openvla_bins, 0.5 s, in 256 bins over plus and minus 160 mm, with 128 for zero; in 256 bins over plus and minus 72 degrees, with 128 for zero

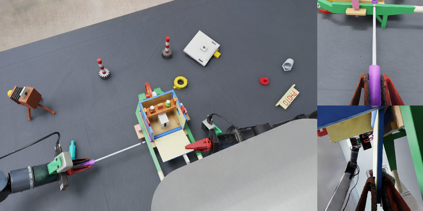R 98 134 687, -99 15 2, 11 65 75, 5. L -223 181 693, 81 -9 58, 37 85 -38, 12. Camera 783, 0 -41 -91

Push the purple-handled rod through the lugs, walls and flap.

128 128 128 128 128 128 0 134 124 129 128 129 128 0
